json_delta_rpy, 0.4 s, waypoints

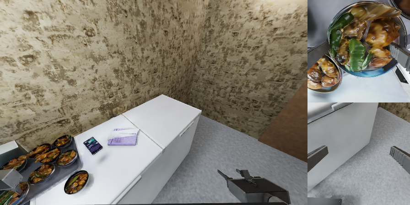R 390 -389 103, 77 2 -64, 3 -100 0, 92. L 321 691 63, -2 13 -99, 17 -98 -13, 84. Base. Camera 136 -1 679, 86 0 -52, -1 -100 -1

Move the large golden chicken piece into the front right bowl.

{"right": {"position": {"x": 0.1, "y": 0.1, "z": 0.1}, "rotation": {"roll": 0.0, "pitch": -0.1, "yaw": 0.0}}, "left": {"position": {"x": -1.7, "y": -3.3, "z": 22.0}, "rotation": {"roll": -0.3, "pitch": 0.4, "yaw": 0.4}, "grip": 0.48}, "base": {"forward": 0.0, "left": -0.1, "turn_left": 0.0}}
